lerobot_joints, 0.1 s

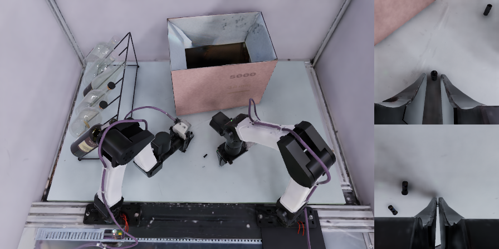R joints 40 100 58 -49 1 95, 199 -99 17, 0 -3 -100, -82 -57 1, 3. L joints -40 118 26 78 0 0, 326 32 18, 75 -63 -23, -64 -77 0, 19. Camera -183 9 954, 51 3 -86, 2 -100 -3
{"right_j1.pos": 40.0, "right_j2.pos": 99.6, "right_j3.pos": 57.6, "right_j4.pos": -49.3, "right_j5.pos": 1.2, "right_j6.pos": 94.7, "right_grip.pos": 4, "left_j1.pos": -39.7, "left_j2.pos": 117.7, "left_j3.pos": 25.9, "left_j4.pos": 77.9, "left_j5.pos": 0.3, "left_j6.pos": 0.0, "left_grip.pos": 23}

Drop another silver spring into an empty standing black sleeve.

{"right_j1.pos": 42.7, "right_j2.pos": 96.8, "right_j3.pos": 62.6, "right_j4.pos": -55.5, "right_j5.pos": 11.7, "right_j6.pos": 88.8, "right_grip.pos": 2, "left_j1.pos": -39.5, "left_j2.pos": 114.9, "left_j3.pos": 25.3, "left_j4.pos": 76.0, "left_j5.pos": 0.4, "left_j6.pos": 0.0, "left_grip.pos": 23}
